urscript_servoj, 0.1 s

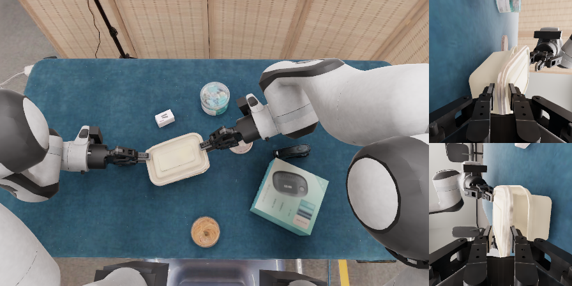R joints -2 27 13 -128 68 108 -107, 415 42 112, -33 88 -35, 12 -33 -94, 25. L joints 11 32 20 -136 -69 90 37, 383 236 66, 12 -96 -24, 3 -24 97, 19. Camera 143 3 845, 36 2 -93, 6 -100 0
servoj([-0.0368, 0.4724, 0.2231, -2.2273, 1.1873, 1.8910, -1.8618]) # right
rq_move(180) # right
servoj([0.1946, 0.5654, 0.3414, -2.3725, -1.2050, 1.5638, 0.6387]) # left
rq_move(198) # left

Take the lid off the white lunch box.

servoj([-0.0273, 0.4892, 0.2322, -2.2247, 1.2036, 1.8948, -1.8728]) # right
servoj([0.1895, 0.5714, 0.3348, -2.3687, -1.2059, 1.5661, 0.6360]) # left
rq_move(254) # left
